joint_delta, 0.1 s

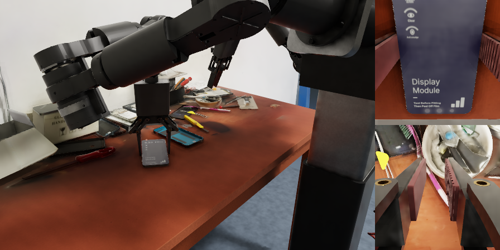R joints -57 109 96 -114 -16 120 16, 475 -137 113, 35 0 -94, 0 -100 0, 19. L joints 37 58 -36 -104 -65 92 -41, 384 262 6, 0 -1 -100, -65 -76 0, 74. Camera -282 869 478, 61 -69 -40, -75 -66 0

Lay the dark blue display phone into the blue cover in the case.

R500500500500500500500502 L496498497497494506498496
